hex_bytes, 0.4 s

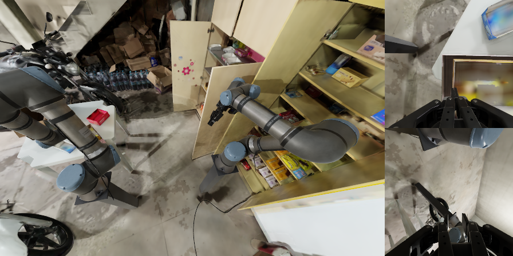R 181 603 506, -50 62 -61, 8 -66 -74, 30. L -748 975 555, 0 100 0, -78 0 63, 2. Camera 1078, 8 79 61, 99 -11 0

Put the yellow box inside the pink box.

800800800800800800A887FF7FF8F4800800800FFF
